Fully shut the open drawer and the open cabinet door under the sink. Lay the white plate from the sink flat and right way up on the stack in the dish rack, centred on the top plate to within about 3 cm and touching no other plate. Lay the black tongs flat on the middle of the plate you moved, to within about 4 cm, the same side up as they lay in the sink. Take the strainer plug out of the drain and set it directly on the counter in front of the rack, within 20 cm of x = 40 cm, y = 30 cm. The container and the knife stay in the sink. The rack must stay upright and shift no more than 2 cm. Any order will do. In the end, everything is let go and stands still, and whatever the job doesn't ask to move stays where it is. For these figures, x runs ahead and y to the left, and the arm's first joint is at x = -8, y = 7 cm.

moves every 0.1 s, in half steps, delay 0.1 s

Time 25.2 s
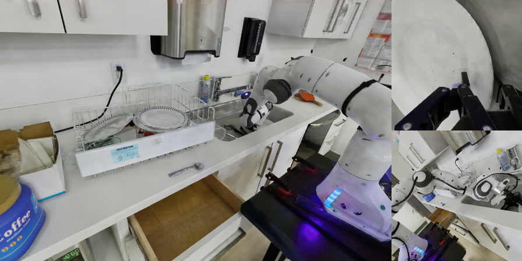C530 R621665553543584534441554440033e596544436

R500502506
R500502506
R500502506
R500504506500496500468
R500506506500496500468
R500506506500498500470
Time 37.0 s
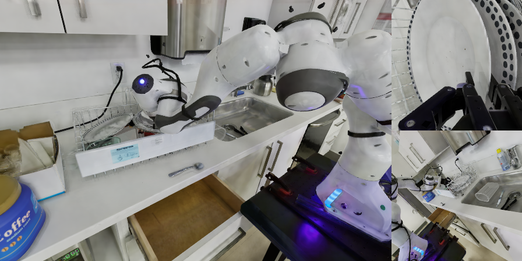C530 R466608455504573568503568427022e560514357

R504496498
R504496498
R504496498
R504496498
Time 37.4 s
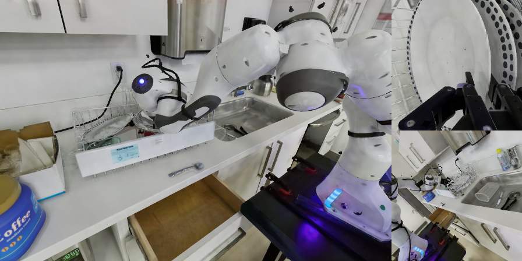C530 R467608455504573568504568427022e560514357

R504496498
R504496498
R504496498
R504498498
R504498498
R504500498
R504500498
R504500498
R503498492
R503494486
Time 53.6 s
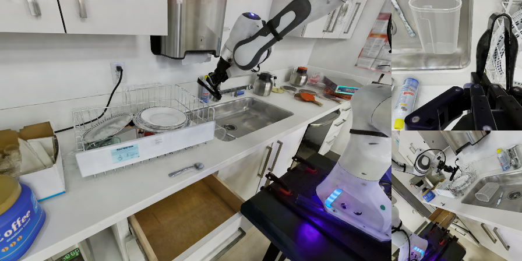C530 R526571480475589539416500445007e615465381

R349492462512504507493
R347520486512506505493
R351554514512508501493
R352578532510510501493
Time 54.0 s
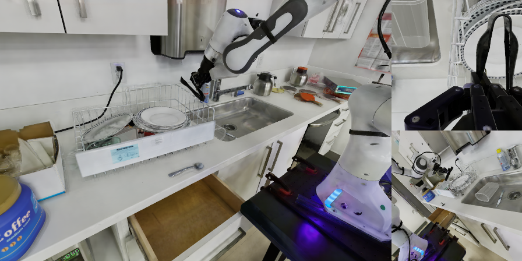C530 R506570468470587540418498443007e609467378

R353596544508510499493
R353604552506508500493
R372606559500508496493
R388602561491506493493
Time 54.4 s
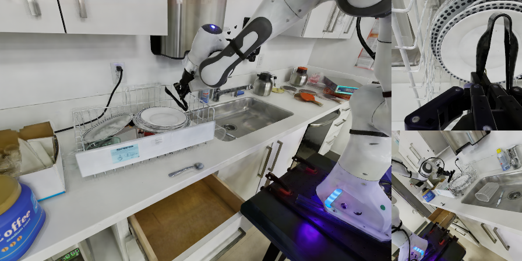C530 R488583467472587541417499444007e590477379

R414598566483506485493
R432590565475504482493
R442582562473502480493
R448580558471502480493
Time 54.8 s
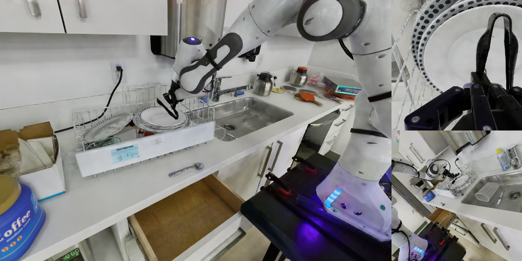C530 R479598472479592532416500446007e578490387

R455568547477502485493
R458560539481502489493
R466548528488500493493
R471538522489500493493
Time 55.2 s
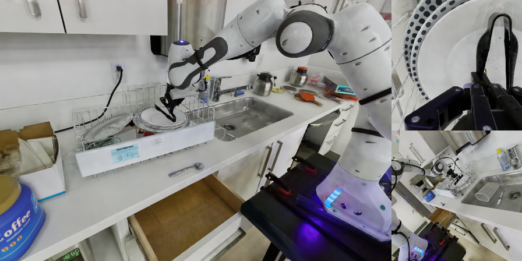C530 R476606477487597521416500446007e573501395

R477524518494500494493
R481516515
R483512515
R487510513
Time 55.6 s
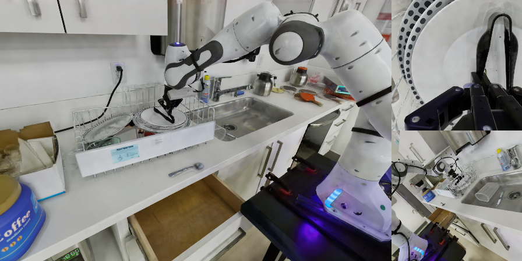C530 R474609477489598518416500446007e572506398

R489512513
R489508513
R489502511
R488496507
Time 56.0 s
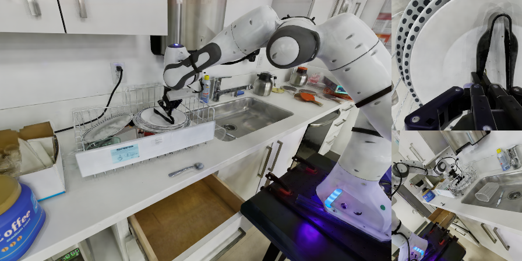C530 R474611478490598517416501446007e571508399

R492494503
R496494500
R500496498
R504498498
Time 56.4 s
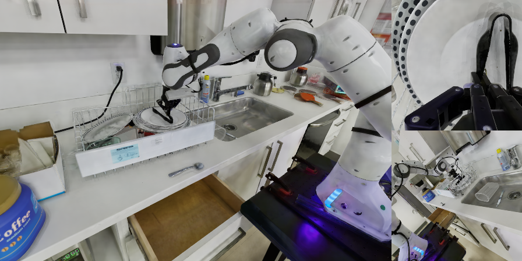C530 R472610479489598517416500446007e570509399

R504500498
R504500498
R504500498
R504500498
R504500498
R504500498
R504500498
R504500498
R504498498
hold
R502496500
R502496500
R502496500
R502498500500500502518
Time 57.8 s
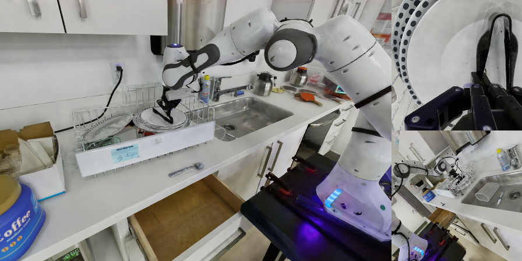C530 R472611479490598517416500446007e570509399

R500502500500500502518
R506478494515500509519
R509454487527500518517
R527426476535500522508
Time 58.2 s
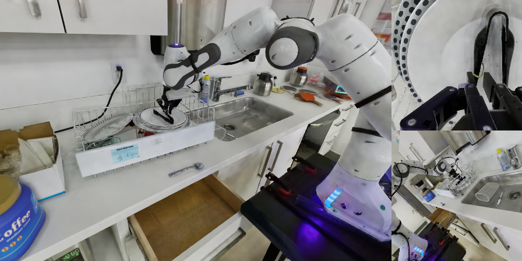C530 R472609480486597520416499446023e571507398

R548408465539500521500
R585386456537498520500
R617372452531496520500
R645370456525494518500
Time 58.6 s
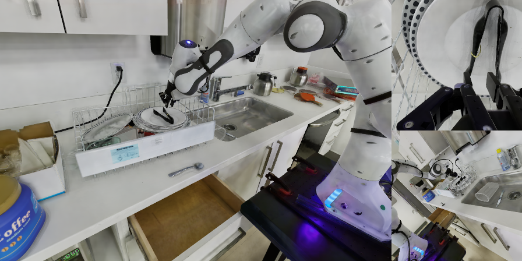C530 R475596478474589539417500444027e577493388

R662372459521494517500
R671394483515498513500
R674416501509500511500
R668452531500506506500
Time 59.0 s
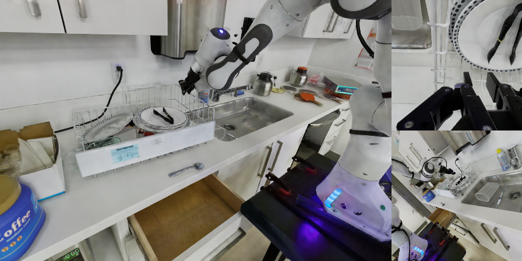C530 R498577478467581549418502442027e593475379

R660474556496508504500
R647488577494510500500
R640494595496510498500
R631506606496510498500
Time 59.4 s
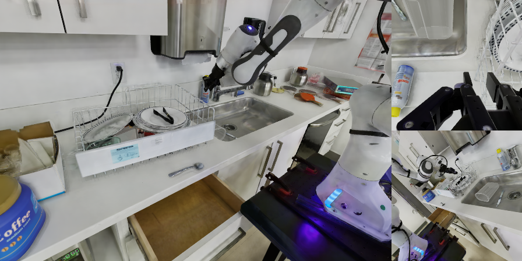C530 R525575486470582549415500448027e608468382

R624520612496510498500
R610546615496510496500
R600566620496510496500
R582594625496510494500
